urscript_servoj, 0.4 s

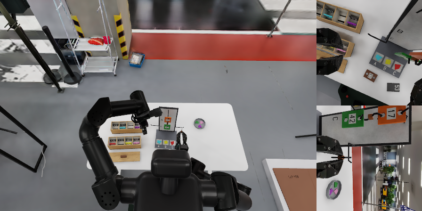R joints -5 -39 57 -120 -28 -1 -64, 442 -110 167, 99 -4 -16, -4 -100 1, 10. L joints -128 27 -129 -104 101 64 -12, 416 155 219, 0 0 -100, -92 -40 0, 17. Camera -123 37 1324, 57 2 -82, 4 -100 0
servoj([-0.0890, -0.6741, 0.9910, -2.0895, -0.4911, -0.0090, -1.1111]) # right
rq_move(229) # right
servoj([-2.2404, 0.4735, -2.2436, -1.8073, 1.7714, 1.1236, -0.2175]) # left
rq_move(209) # left

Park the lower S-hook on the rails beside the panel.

servoj([-0.1215, -0.6510, 0.9755, -2.0438, -0.5153, -0.0065, -1.0817]) # right
rq_move(255) # right
servoj([-2.2405, 0.4731, -2.2432, -1.8064, 1.7718, 1.1229, -0.2181]) # left
rq_move(207) # left
